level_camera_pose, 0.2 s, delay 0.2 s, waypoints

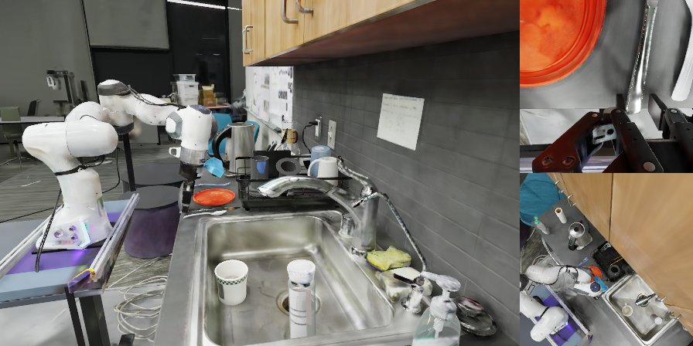R -256 416 946, -21 98 -3, 15 0 -99, 31. Camera 556, 0 30 95, 100 1 0
R436604486479598497515500401031

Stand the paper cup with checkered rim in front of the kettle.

R442591477484598492552502415045
